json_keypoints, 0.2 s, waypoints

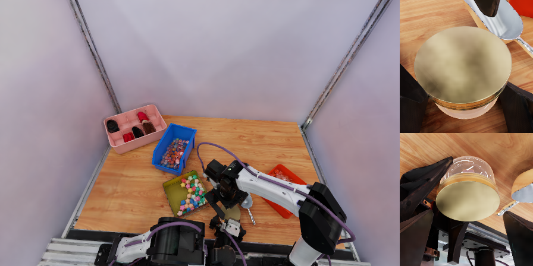R 179 -84 84, 2 1 -100, 65 -76 1, 91. L 165 -87 19, 95 -30 -8, -30 -95 -4, 82. Camera -92 31 849, 66 3 -75, 7 -100 2
{"right": {"points": [176.1, -85.4, 203.6, 142.8, -41.8, 83.3, 214.6, -126.4, 84.0]}, "left": {"points": [50.6, -51.5, 28.8, 149.2, -136.0, 16.9, 180.1, -38.6, 20.5]}}

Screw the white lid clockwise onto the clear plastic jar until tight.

{"right": {"points": [177.4, -85.4, 203.2, 144.8, -40.5, 83.1, 216.1, -125.8, 83.3]}, "left": {"points": [50.6, -51.5, 28.8, 154.0, -120.8, 17.5, 175.3, -53.7, 20.0]}}
